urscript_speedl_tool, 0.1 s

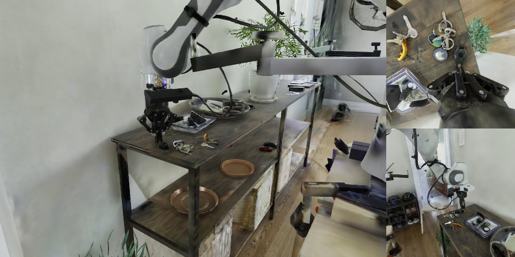R -114 309 802, 0 100 0, -87 0 -49, 8. Camera 322, 0 32 95, 100 0 0

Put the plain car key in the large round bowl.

speedl(in_tool([-0.001, 0.002, -0.020, 0.00, 0.00, 0.00]), a=5)
rq_move(255)
